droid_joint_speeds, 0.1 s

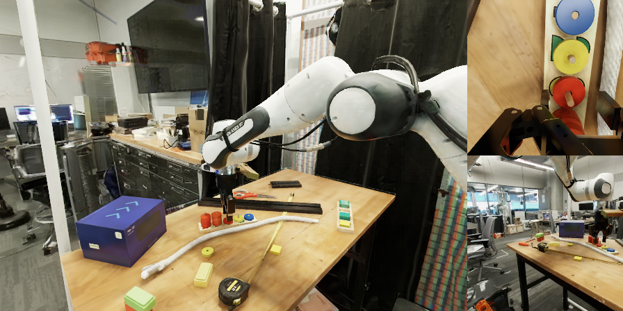R joints 3 37 -7 -86 6 122 -68, 707 -30 42, -1 0 -100, -88 47 1, 51. Camera 125 469 470, 71 -66 -25, -68 -73 -3

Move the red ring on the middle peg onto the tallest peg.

[0.00, 0.04, 0.01, -0.01, 0.00, 0.04, 0.00, 0.39]
